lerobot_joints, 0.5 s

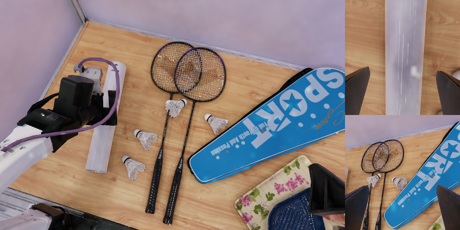R joints 14 42 65 -33 4 22, 256 -243 381, 97 16 -17, 9 -93 -36, 87. L joints -6 80 51 -23 -10 -12, 341 297 104, 61 13 -78, 19 -98 -1, 86. Camera 145 6 745, 36 10 -93, 28 -96 0
{"right_j1.pos": 13.8, "right_j2.pos": 42.0, "right_j3.pos": 65.4, "right_j4.pos": -33.1, "right_j5.pos": 3.9, "right_j6.pos": 22.1, "right_grip.pos": 100, "left_j1.pos": -6.0, "left_j2.pos": 79.7, "left_j3.pos": 50.8, "left_j4.pos": -23.3, "left_j5.pos": -10.5, "left_j6.pos": -12.5, "left_grip.pos": 99}

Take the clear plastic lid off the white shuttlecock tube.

{"right_j1.pos": 13.8, "right_j2.pos": 42.0, "right_j3.pos": 65.4, "right_j4.pos": -33.1, "right_j5.pos": 3.9, "right_j6.pos": 22.1, "right_grip.pos": 100, "left_j1.pos": -6.1, "left_j2.pos": 86.8, "left_j3.pos": 44.0, "left_j4.pos": -10.0, "left_j5.pos": -11.2, "left_j6.pos": -13.7, "left_grip.pos": 100}
